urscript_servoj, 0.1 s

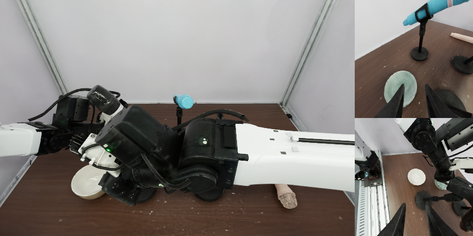R joints 80 114 110 -37 14 -3, 143 142 244, 38 67 -64, 92 -32 20, 39. L joints -23 86 49 4 22 14, 368 174 149, 56 -64 -52, -75 -66 0, 41. Camera -86 8 581, 77 -1 -63, -1 -100 0
servoj([1.3882, 1.9979, 1.9268, -0.6422, 0.2433, -0.0524]) # right
rq_move(147) # right
servoj([-0.4036, 1.5074, 0.8488, 0.0776, 0.3774, 0.2481]) # left
rq_move(143) # left

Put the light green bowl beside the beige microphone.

servoj([1.3263, 1.8140, 1.8292, -0.7603, 0.3020, 0.0036]) # right
rq_move(146) # right
servoj([-0.5199, 1.5856, 0.8590, 0.0256, 0.1323, 0.3592]) # left
rq_move(145) # left
